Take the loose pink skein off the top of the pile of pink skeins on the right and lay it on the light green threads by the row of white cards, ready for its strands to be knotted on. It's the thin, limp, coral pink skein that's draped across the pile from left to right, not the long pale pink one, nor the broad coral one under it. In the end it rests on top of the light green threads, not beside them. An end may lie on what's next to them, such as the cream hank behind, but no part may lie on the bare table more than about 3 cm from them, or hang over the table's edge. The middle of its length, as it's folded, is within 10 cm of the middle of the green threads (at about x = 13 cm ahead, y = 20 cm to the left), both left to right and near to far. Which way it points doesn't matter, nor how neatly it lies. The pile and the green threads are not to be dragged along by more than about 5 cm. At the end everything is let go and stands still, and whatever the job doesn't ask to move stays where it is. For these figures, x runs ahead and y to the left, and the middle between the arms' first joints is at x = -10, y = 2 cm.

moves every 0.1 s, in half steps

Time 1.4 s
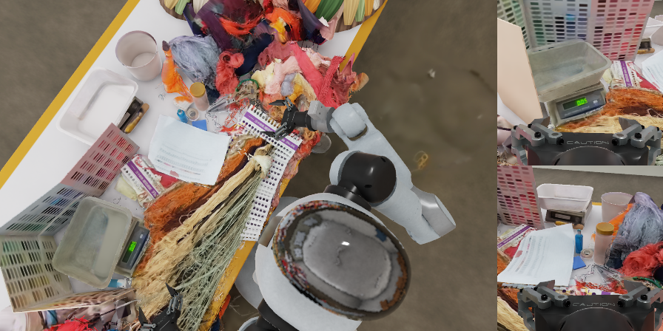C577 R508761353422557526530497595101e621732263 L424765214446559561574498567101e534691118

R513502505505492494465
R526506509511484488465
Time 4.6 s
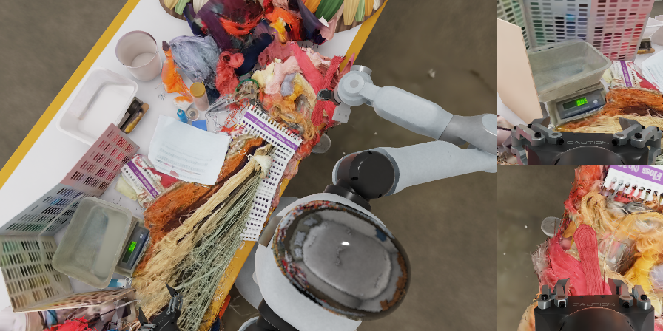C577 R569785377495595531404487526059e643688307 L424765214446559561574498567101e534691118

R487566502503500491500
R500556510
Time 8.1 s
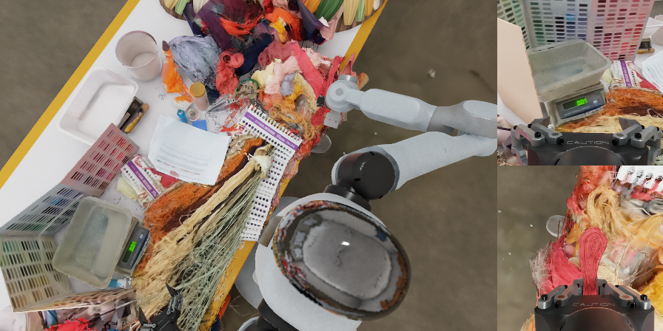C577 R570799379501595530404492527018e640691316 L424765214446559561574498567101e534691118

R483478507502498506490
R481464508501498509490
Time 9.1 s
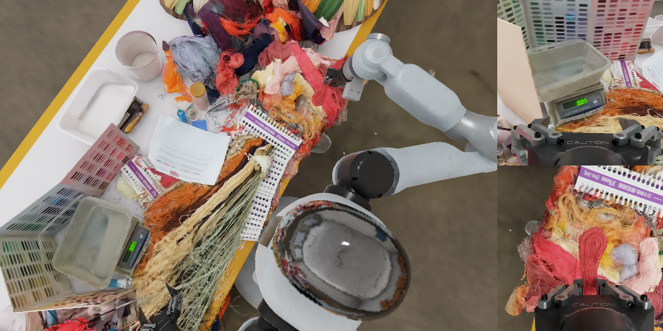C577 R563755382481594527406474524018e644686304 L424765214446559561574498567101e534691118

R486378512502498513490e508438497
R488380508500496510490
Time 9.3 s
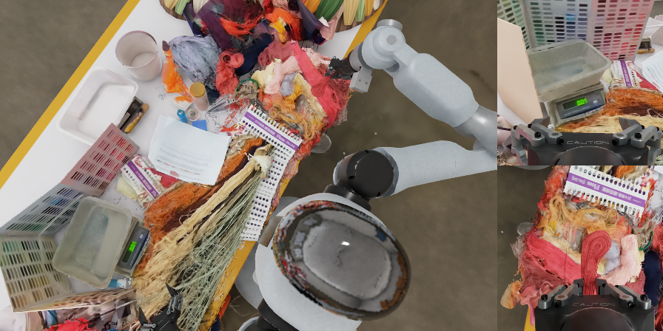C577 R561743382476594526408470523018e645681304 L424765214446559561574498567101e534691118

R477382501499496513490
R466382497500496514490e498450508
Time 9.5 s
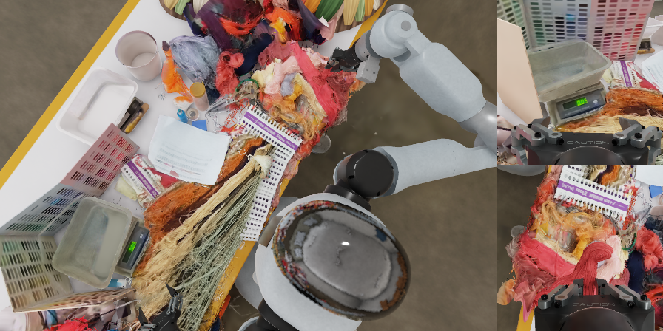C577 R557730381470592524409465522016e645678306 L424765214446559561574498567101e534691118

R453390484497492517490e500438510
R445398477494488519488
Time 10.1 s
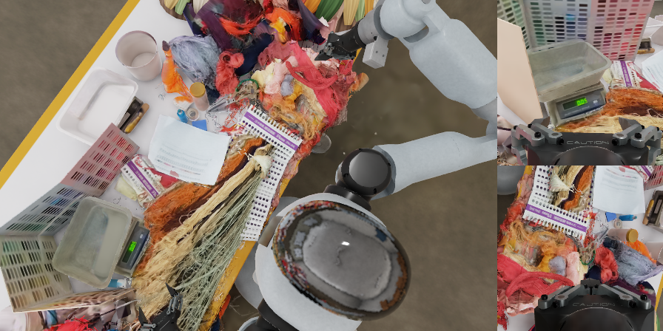C577 R544710376455587517414452517000e644667309 L424765214446559561574498567101e534691118

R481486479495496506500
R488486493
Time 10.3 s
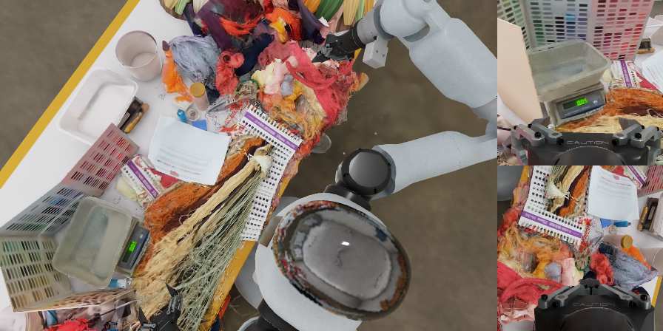C577 R541708374452586514415450517000e643667309 L424765214446559561574498567101e534691118

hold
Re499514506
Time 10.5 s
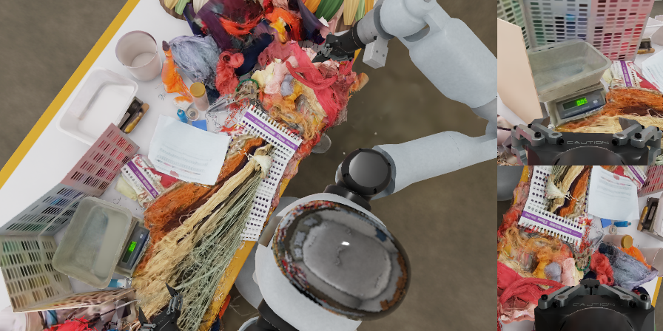C577 R542708373452587514415450517000e643668309 L424765214446559561574498567101e534691118

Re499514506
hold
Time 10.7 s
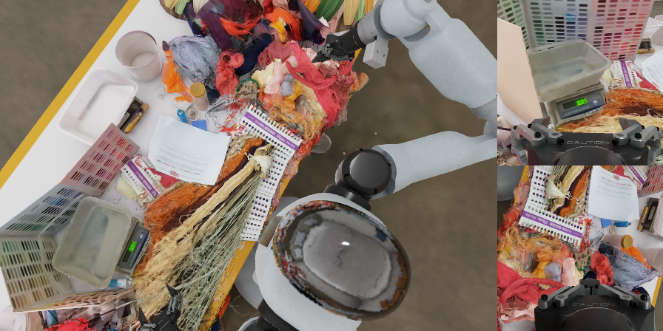C577 R542708373452587514415450517000e643669310 L424765214446559561574498567101e534691118

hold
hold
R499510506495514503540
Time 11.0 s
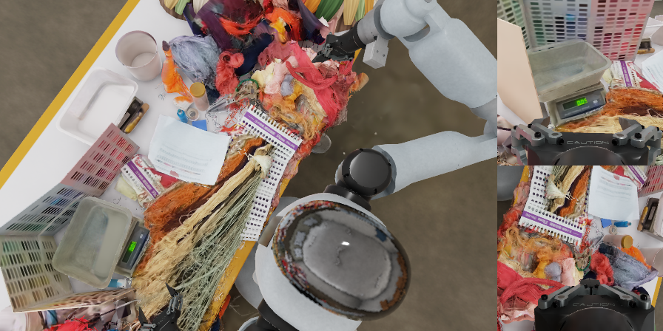C577 R542708374452586515416450519004e644669310 L424765214446559561574498567101e534691118

R498518511491526508540
R497530517486540512540e507486471
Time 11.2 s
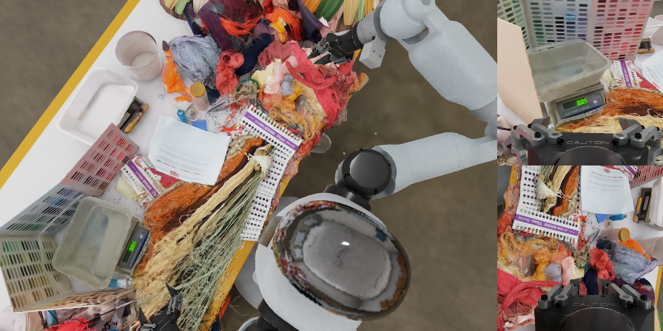C577 R541710376450585518421447531033e644669308 L424765214446559561574498567101e534691118

R496538522481554515539e506488469
R499546520480556516526
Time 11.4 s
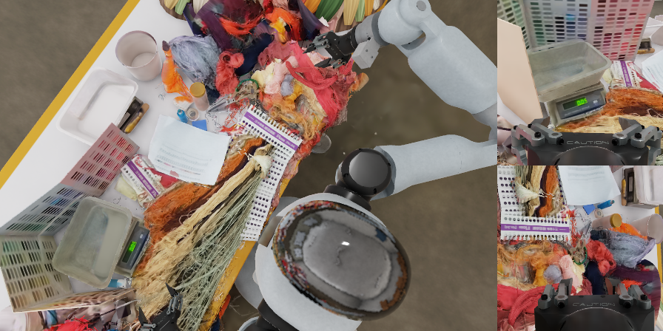C577 R541714379449583523433445550056e645667305 L424765214446559561574498567101e534691118

R496546519481556518515
R495544518480556516500
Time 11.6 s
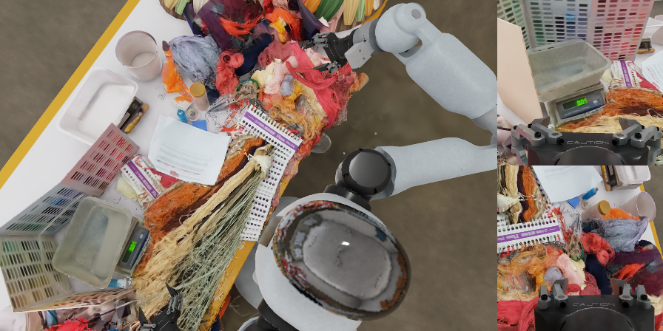C577 R540717381449582527446445563065e645667303 L424765214446559561574498567101e534691118

R494544516480556516500e503534498
R494544519481556518500e501540502
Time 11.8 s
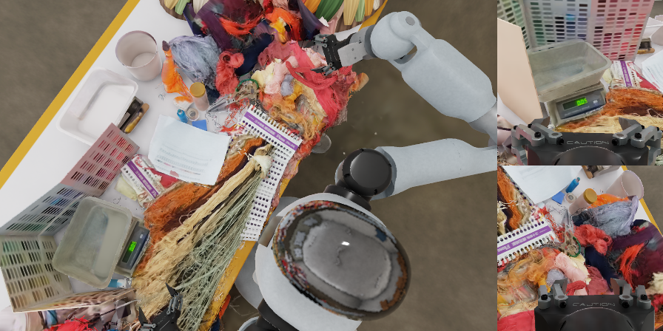C577 R540723385451580533470448580066e645671303 L424765214446559561574498567101e534691118

R489542520482556520500
R491542518481556518500
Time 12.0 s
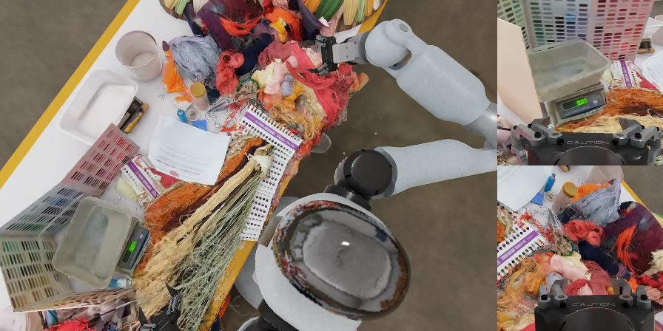C577 R540727388453579539492452588066e645674303 L424765214446559561574498567101e534691118

R490542517481554518500
R488542518481554518500e490412521
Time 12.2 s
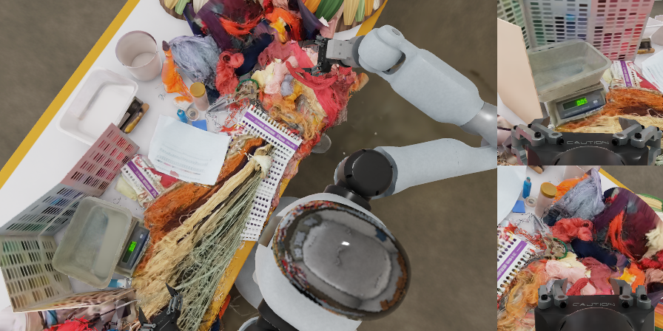C577 R539729390455578542509457590066e645675304 L424765214446559561574498567101e534691118

R494546516480554516500e481370532
R505554518477558513500e473396545
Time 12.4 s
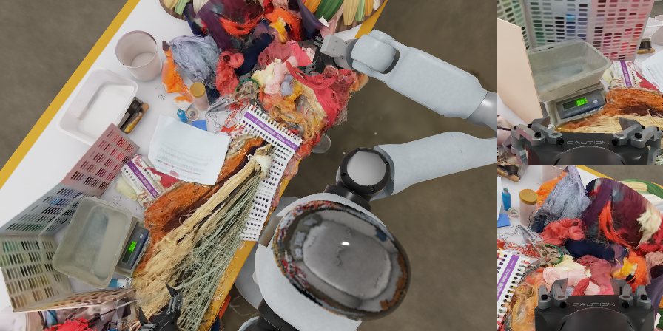C577 R538734393459578547536467587066e643660309 L424765214446559561574498567101e534691118

R504552519477558513500
R496546519480554514500
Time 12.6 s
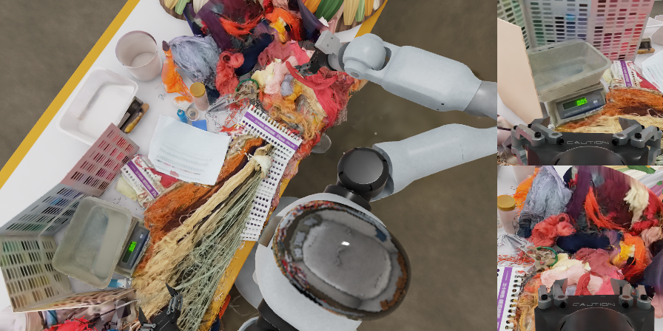C577 R538739396465580549556476579066e640657314 L424765214446559561574498567101e534691118

R495544521481554515500
R494542523481556518500
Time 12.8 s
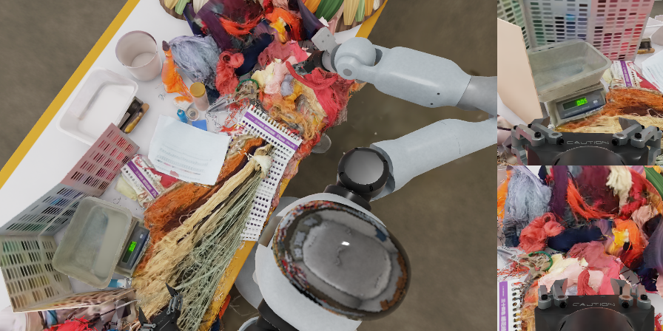C577 R538744398471582550573485567066e639660320 L424765214446559561574498567101e534691118

R491540526482558520500
R493534522484548516500e484550547
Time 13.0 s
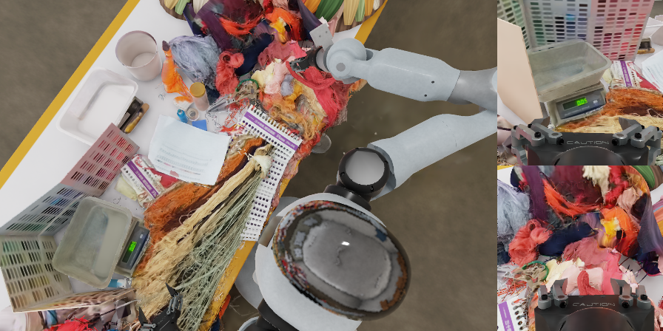C577 R538748401476583550586494551066e637663325 L424765214446559561574498567101e534691118

R492530517487538513500e486548536
R491516516492526510500
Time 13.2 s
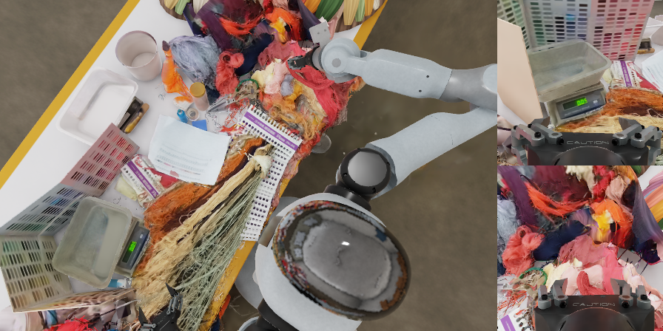C577 R538751403479584549592500539066e636667329 L424765214446559561574498567101e534691118

R494512509495516506500
R496504505498508504500
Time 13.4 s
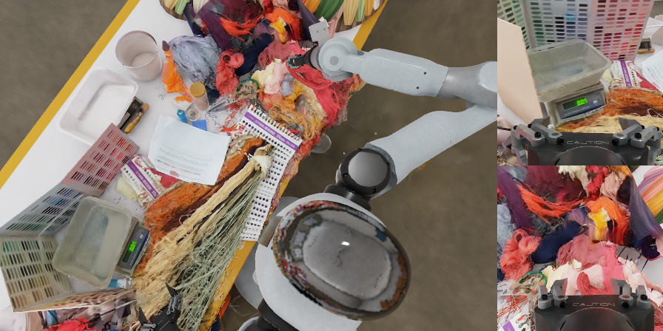C577 R537752403480585549594502535066e635668330 L424765214446559561574498567101e534691118

Re501512502
Re502512499
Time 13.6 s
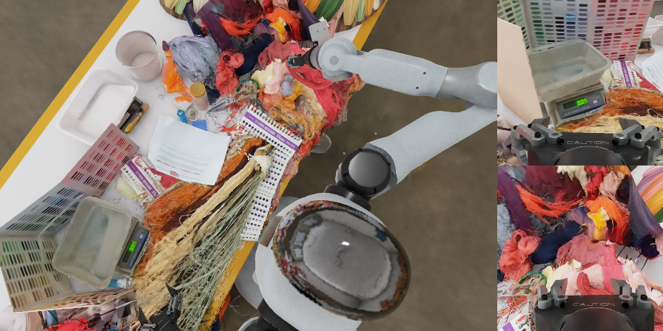C577 R537752403480585549594502534066e635669330 L424765214446559561574498567101e534691118

R496498501
hold
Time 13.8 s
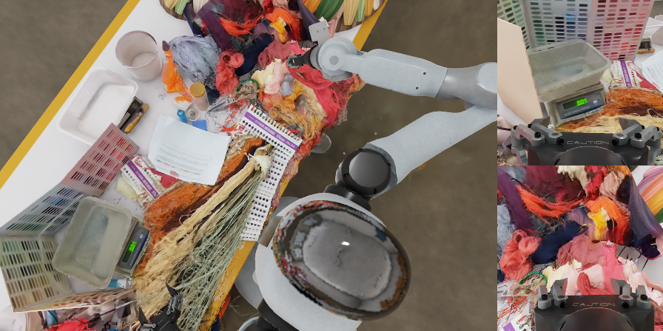C577 R537752403480585549594502534066e635670330 L424765214446559561574498567101e534691118

hold
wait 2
R494514499501496494484
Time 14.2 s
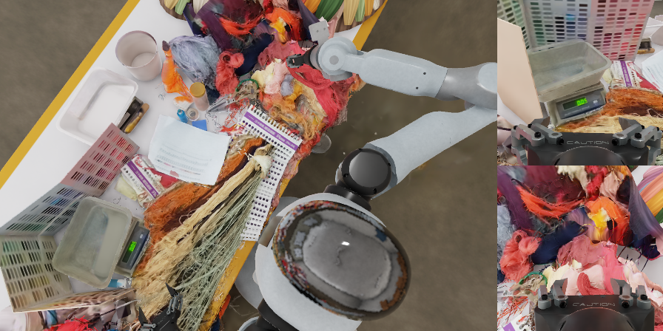C577 R537752404480585549594502535064e634670331 L424765214446559561574498567101e534691118

R493528500502490489484
R490548500503484483489
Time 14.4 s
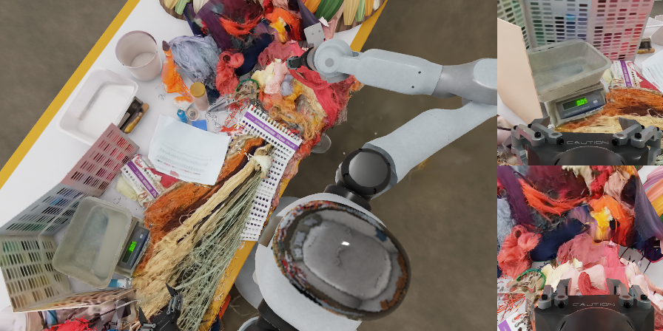C577 R536755404482585550592497539052e632669334 L424765214446559561574498567101e534691118

R490560500505482479500
R489566502503486483500e469514543
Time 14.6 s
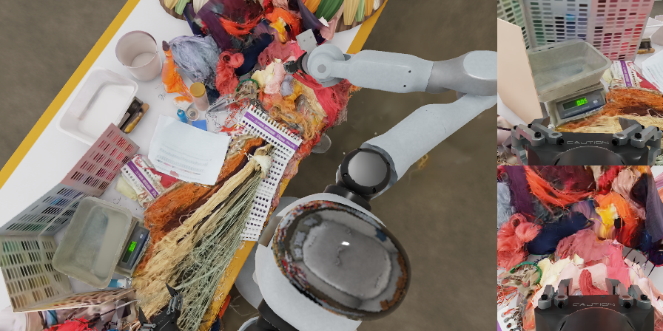C577 R535762404485585550589489545051e629670339 L424765214446559561574498567101e534691118

R491566508502492489500e471518539
R493550515
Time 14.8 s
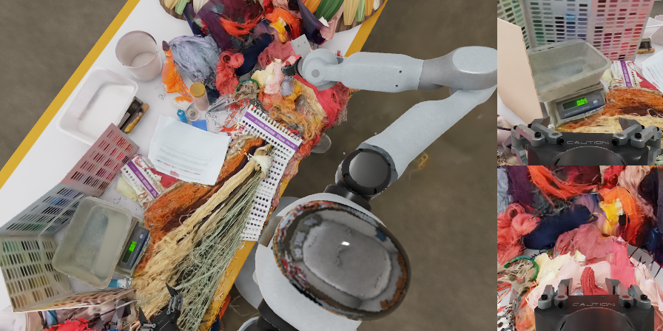C577 R534768405486585551587486547051e626671342 L424765214446559561574498567101e534691118

R496538512
R501526512
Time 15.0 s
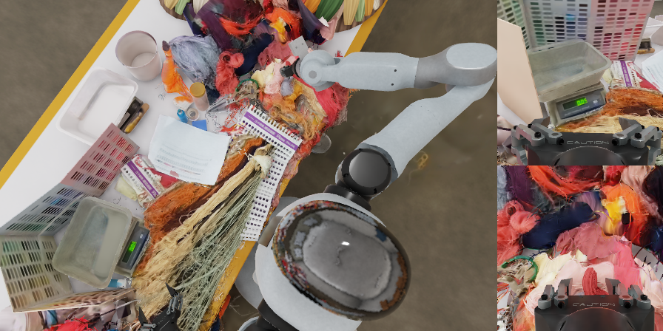C577 R533771406486585551587486547051e625671344 L424765214446559561574498567101e534691118

R501522509
R499516506
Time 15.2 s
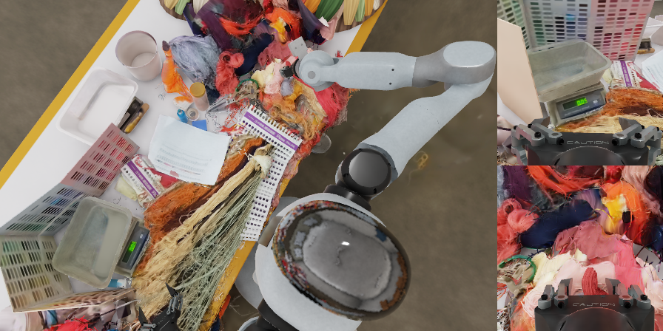C577 R533773407486585551587486547051e624672345 L424765214446559561574498567101e534691118

R501512504e498512501
R501506502e502512499
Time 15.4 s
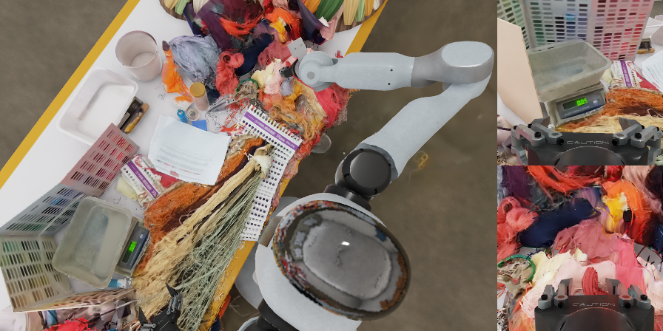C577 R533774407486585551587486547051e624672346 L424765214446559561574498567101e534691118

hold
hold
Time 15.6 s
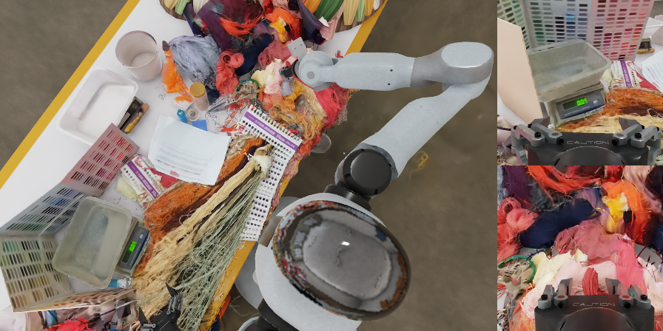C577 R533774408486585551587486547051e624673345 L424765214446559561574498567101e534691118

hold
hold
R503500501500500500460
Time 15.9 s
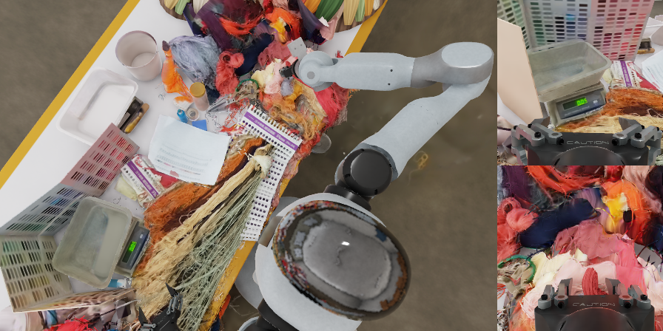C577 R533774408486585551587486547046e624673345 L424765214446559561574498567101e534691118

R502500499500500500460
R502500499500500500460
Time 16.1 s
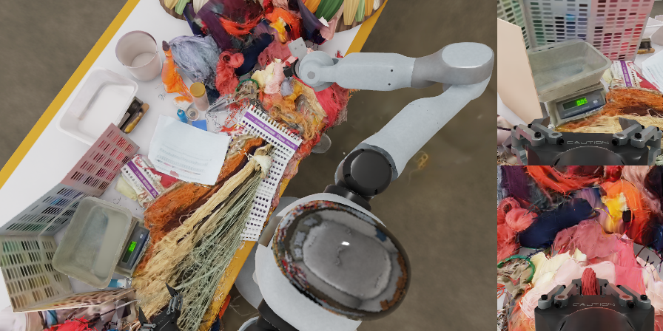C577 R533774408486585551587486547017e624673345 L424765214446559561574498567101e534691118

R499500498500500500478
R497500499500500500489
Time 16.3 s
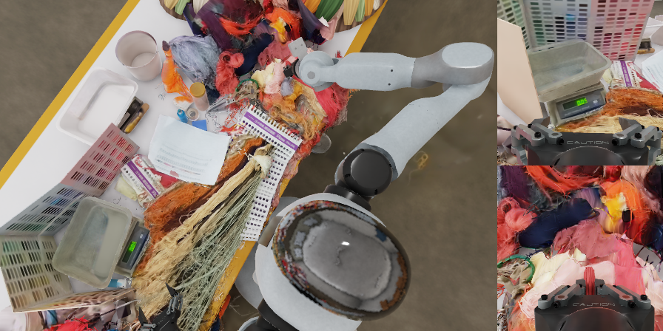C577 R533774408487585551587486547012e624673345 L424765214446559561574498567101e534691118

R497500499500500500489
R497500499500500500489
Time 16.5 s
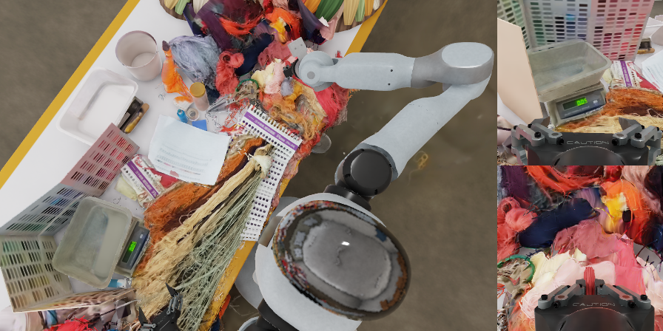C577 R533774408487585551587486547012e624673345 L424765214446559561574498567101e534691118

hold
hold
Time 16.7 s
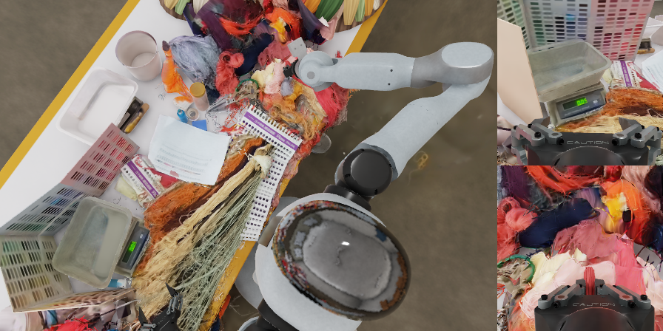C577 R533774408487585551587486547012e624673345 L424765214446559561574498567101e534691118

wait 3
R502488499501498502490
R504476499502498503490
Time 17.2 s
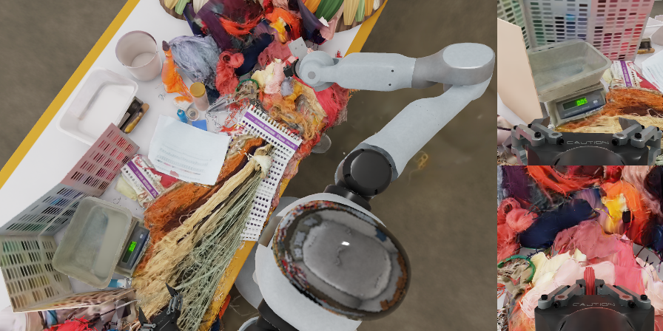C577 R533773408486585551587486547012e625673344 L424765214446559561574498567101e534691118

R506454498505496507490
R505438497507494510490
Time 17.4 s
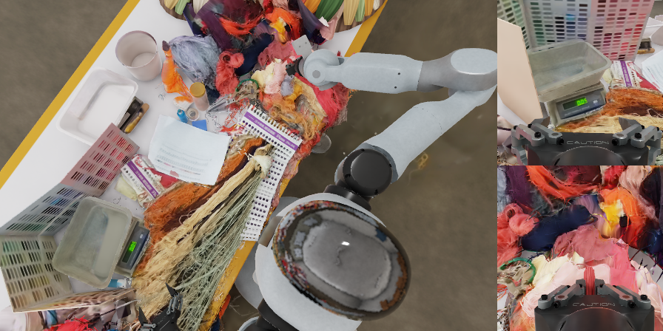C577 R534768408483584552587487548012e629673340 L424765214446559561574498567101e534691118

R509418496509492513490
R510406493512490514490
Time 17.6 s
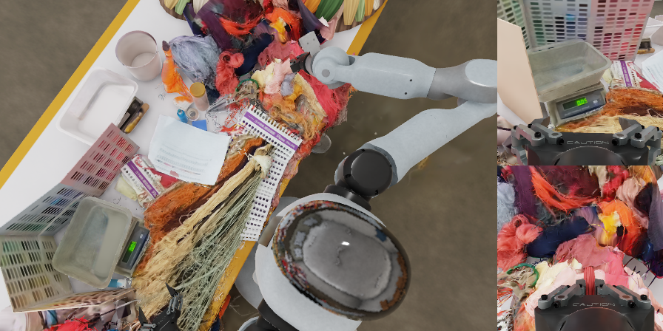C577 R535762407479582554586489550012e632673334 L424765214446559561574498567101e534691118

R511392495513490515490
R512382492514488517490e543476407
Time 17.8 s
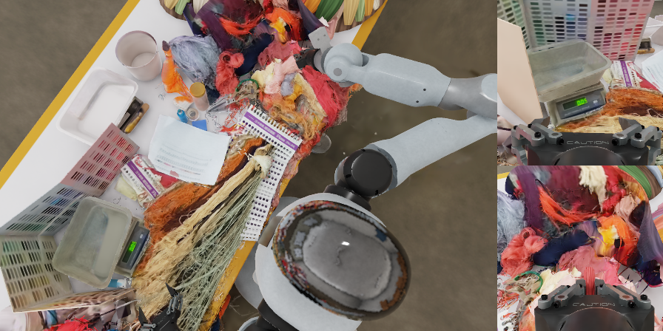C577 R537748406470577557584493554012e639672323 L424765214446559561574498567101e534691118

R517376496514488517490e537466405
R520380494515488514490
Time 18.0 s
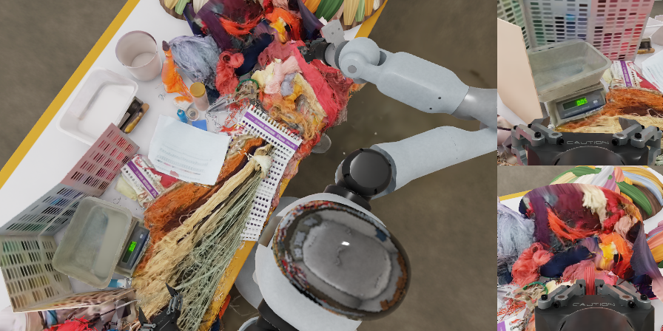C577 R538735406463572559582495557012e643670313 L424765214446559561574498567101e534691118

R517378493516490516490
R513378491514490517490e518474413
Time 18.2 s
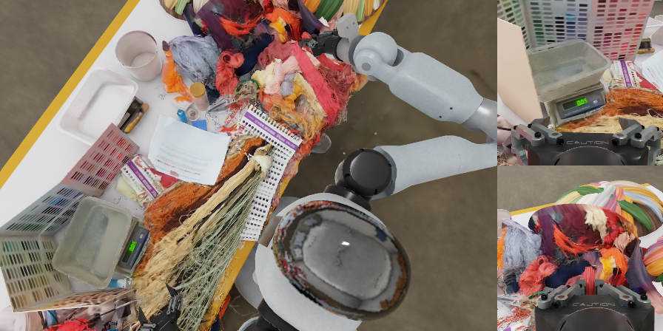C577 R540723405456567560580498560012e645669304 L424765214446559561574498567101e534691118

R511378488514486517490e511462420
R514380485515484514490
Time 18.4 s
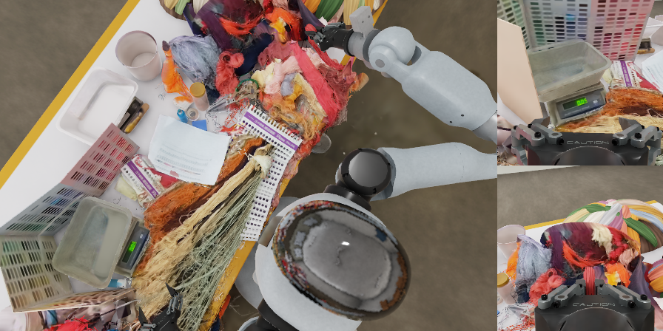C577 R540710402448561560576499565012e646666296 L424765214446559561574498567101e534691118

R514380485511476512490
R510380483510466510490e497462461
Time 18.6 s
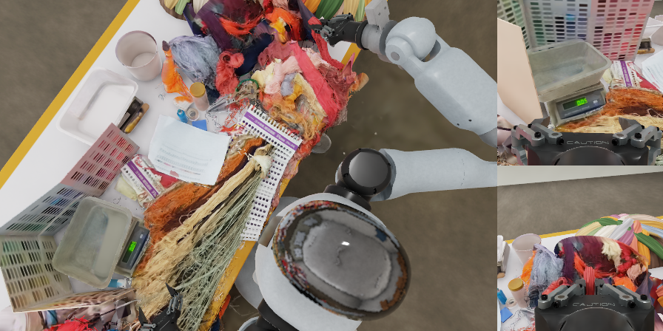C577 R540698399438556555567501574012e646665291 L424765214446559561574498567101e534691118

R511378485510466510490e494446473
R514384481507468507490
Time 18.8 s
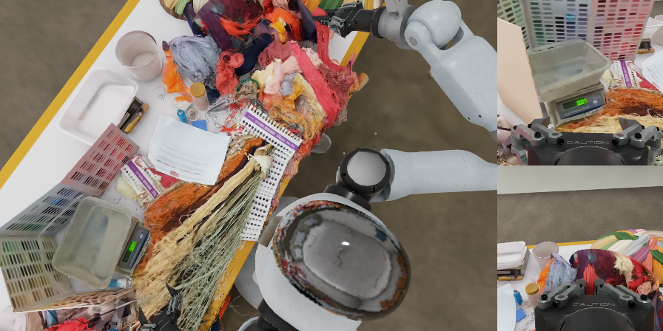C577 R540686396429553548556501583012e646660289 L424765214446559561574498567101e534691118

R504382473507464510490
R500382468508462512490
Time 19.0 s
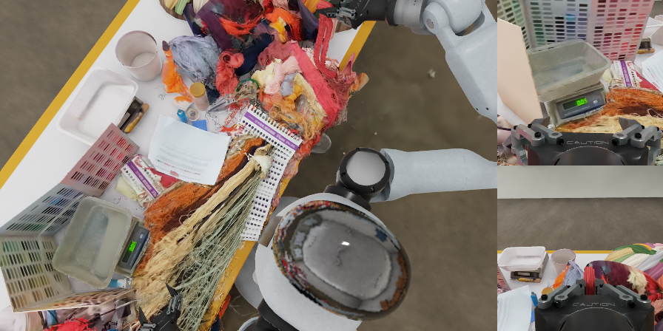C577 R539675392421549537544501590012e645658290 L424765214446559561574498567101e534691118

R487398453510458510490e495484525
R478414440511454509490e495492532
